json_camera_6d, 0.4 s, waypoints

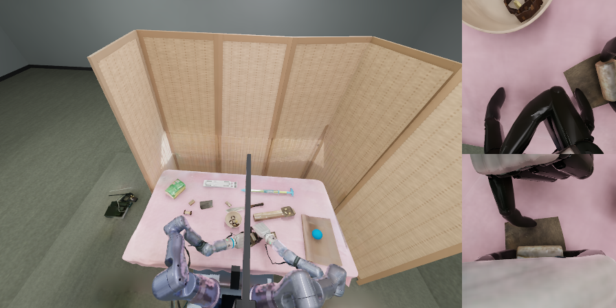R 149 541 1175, -49 74 46, -41 -67 62, 49, tips -11 90 121, -24 131 139, -28 80 91, -40 81 72, -56 80 65. L 58 560 1155, -12 69 71, 99 3 13, 97, tips 38 69 132, 49 153 131, 42 81 77, 52 80 59, 66 80 48. Camera 1233, 2 -70 -72
{"right": {"position": [0.149, 0.541, 1.175], "rotation": [-0.767, -0.118, -0.631, -0.409, -0.667, 0.623], "gripper": 0.049, "thumb": [-0.011, 0.090, 0.121], "index": [-0.024, 0.131, 0.139], "middle": [-0.028, 0.080, 0.091], "ring": [-0.040, 0.081, 0.072], "little": [-0.056, 0.080, 0.065]}, "left": {"position": [0.058, 0.560, 1.155], "rotation": [-0.069, -0.719, 0.692, 0.991, 0.031, 0.131], "gripper": 0.097, "thumb": [0.038, 0.069, 0.132], "index": [0.049, 0.153, 0.131], "middle": [0.042, 0.081, 0.077], "ring": [0.052, 0.080, 0.059], "little": [0.066, 0.080, 0.048]}}

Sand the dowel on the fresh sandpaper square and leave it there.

{"right": {"position": [0.142, 0.546, 1.172], "rotation": [-0.761, -0.121, -0.638, -0.417, -0.661, 0.623], "gripper": 0.030, "thumb": [-0.011, 0.090, 0.121], "index": [-0.024, 0.131, 0.139], "middle": [-0.029, 0.080, 0.091], "ring": [-0.040, 0.081, 0.072], "little": [-0.056, 0.080, 0.065]}, "left": {"position": [0.058, 0.560, 1.155], "rotation": [-0.067, -0.718, 0.693, 0.991, 0.032, 0.130], "gripper": 0.103, "thumb": [0.038, 0.069, 0.132], "index": [0.049, 0.153, 0.131], "middle": [0.042, 0.081, 0.076], "ring": [0.052, 0.080, 0.059], "little": [0.066, 0.080, 0.048]}}
